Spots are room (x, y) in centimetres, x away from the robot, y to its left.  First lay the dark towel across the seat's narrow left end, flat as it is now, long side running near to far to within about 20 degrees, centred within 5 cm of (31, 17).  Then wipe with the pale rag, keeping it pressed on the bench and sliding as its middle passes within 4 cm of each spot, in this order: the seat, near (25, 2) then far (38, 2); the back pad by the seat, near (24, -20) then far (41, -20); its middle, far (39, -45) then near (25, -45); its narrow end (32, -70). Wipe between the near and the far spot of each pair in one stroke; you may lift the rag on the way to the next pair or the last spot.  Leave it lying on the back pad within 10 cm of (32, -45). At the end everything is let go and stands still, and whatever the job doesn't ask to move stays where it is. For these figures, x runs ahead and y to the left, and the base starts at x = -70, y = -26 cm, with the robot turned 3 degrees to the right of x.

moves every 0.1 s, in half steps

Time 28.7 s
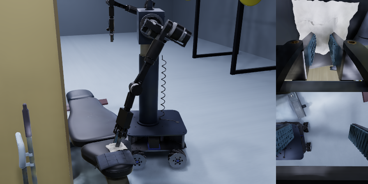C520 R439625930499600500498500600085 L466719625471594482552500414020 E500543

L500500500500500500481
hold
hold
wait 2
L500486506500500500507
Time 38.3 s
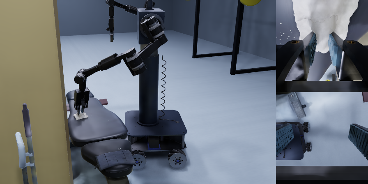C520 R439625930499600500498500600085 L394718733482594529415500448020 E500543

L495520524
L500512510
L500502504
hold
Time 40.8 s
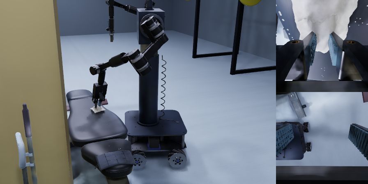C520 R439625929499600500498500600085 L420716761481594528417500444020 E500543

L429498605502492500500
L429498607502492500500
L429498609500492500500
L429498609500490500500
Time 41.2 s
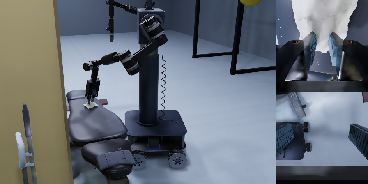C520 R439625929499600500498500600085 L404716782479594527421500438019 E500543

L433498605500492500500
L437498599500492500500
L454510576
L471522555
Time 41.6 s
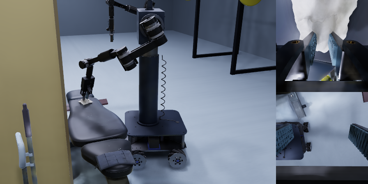C520 R439625930499600500498500600085 L391718800478594526424500435019 E500543

L487520523
L500516502
L509508474
L516502453
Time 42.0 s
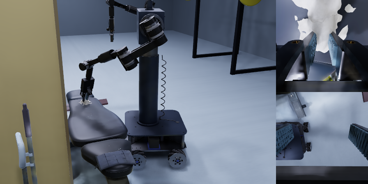C520 R439625930499600500498500600085 L392720800478594527424501435019 E500543

L517502441
L517502439
L515502439
L517502441
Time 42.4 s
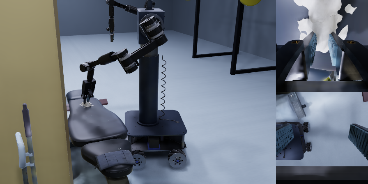C520 R439625930499600500498500600085 L396720789478594527424501435019 E500543

L517502443
L517502441
L517502439
L517502441
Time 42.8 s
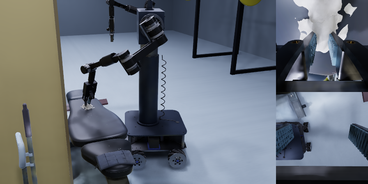C520 R439625930499600500498500600085 L400720778478594527424501435019 E500543

L517502441
L519502441
L519502441
L517502441
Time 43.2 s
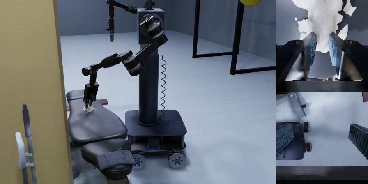C520 R439625930499600500498500600085 L404720766478594527424501435019 E500543

L519502441
L519502441
L514502453
L512502462
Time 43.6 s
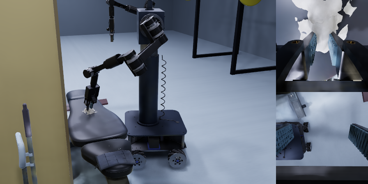C520 R439625930499600500498500600085 L407720756478594527424501435019 E500543

L507502478
L502502490
L502500496
hold
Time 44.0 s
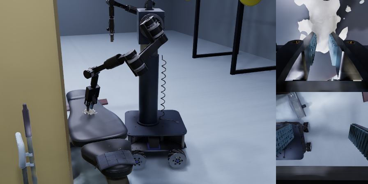C520 R439625930499600500498500600085 L408720755478594527424501435019 E500543

hold
hold
hold
L500498500500498500540
L498498500500498500540
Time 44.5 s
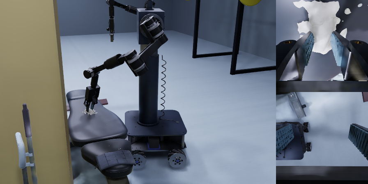C520 R439625930499600500498500600085 L408720754478594526424500435038 E500543

L500486498500500500539
L504476498500500500520
L511448488500500500508
L517424483
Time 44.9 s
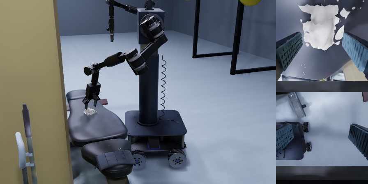C520 R439625930499600500498500600085 L410713752479594526424501435066 E500543

L531404477494498496500
L549392476488498491500
L547398478488500491500
L543408480490500492500
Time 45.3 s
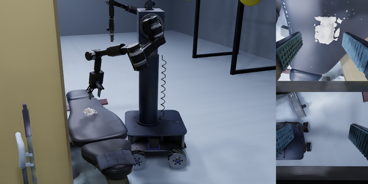C520 R439625930499600500498500600085 L420691747485597519424501435066 E500543

L531436487492500494500
L516462493
L506482498
L500496500
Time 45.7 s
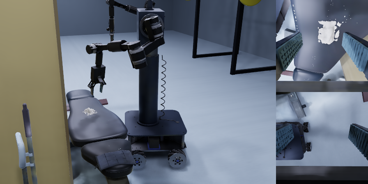C520 R439625930499600500498500600085 L424684746487598516424501435066 E500543

hold
hold
hold
hold
hold
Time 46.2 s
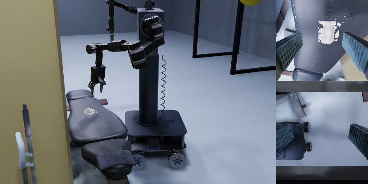C520 R439625930499600500498500600085 L424684746487598516424501435066 E500543

hold
hold
hold
hold
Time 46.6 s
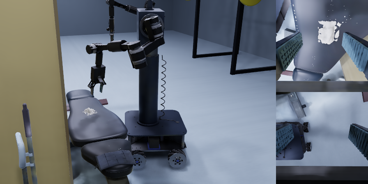C520 R439625930499600500498500600085 L424684746487598516424501435066 E500543

hold
hold
hold
hold
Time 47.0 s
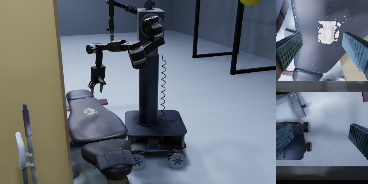C520 R439625930499600500498500600085 L424684746487598516424501435066 E500543

done
